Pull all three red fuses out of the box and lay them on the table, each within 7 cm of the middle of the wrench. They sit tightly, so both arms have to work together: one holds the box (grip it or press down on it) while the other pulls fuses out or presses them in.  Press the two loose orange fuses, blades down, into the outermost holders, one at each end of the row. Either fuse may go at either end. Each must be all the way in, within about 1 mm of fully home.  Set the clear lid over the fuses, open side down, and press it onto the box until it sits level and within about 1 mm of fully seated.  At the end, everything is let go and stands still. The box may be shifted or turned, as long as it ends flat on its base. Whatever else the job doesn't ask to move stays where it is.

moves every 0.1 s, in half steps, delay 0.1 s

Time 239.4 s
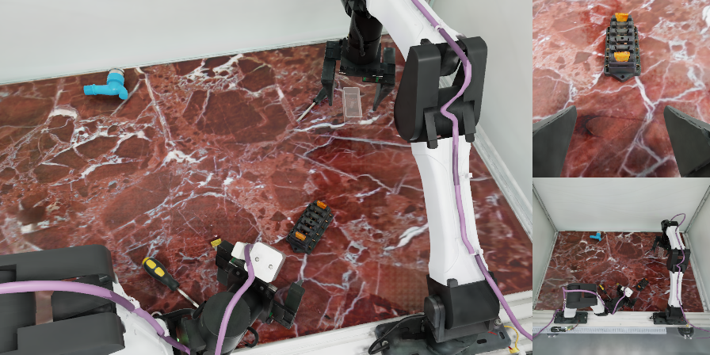C556 R543662402504600506402502519082 L504672318553521582584502445089

R462492423486528511500
R468496443488522510500
R465500440486522509500
R462502433486522511500
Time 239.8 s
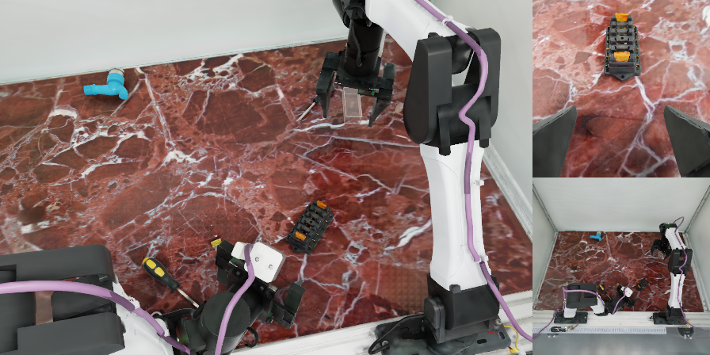C556 R539661392501600499405501530082 L504672318553521582584502445089

R461504417479524512500
R459500408479526514500
R456498412480526517500
R456500412478526516500
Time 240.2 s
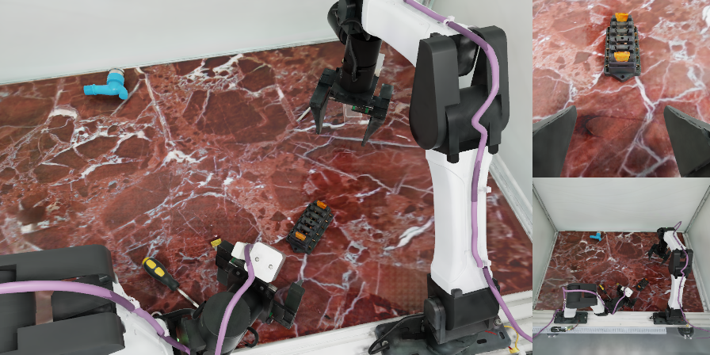C556 R535663380497599490407501537082 L504672318553521582584502445089

R456502412478526516500
R456502414479526514500
R460504415479524514500
R467500439484520511500
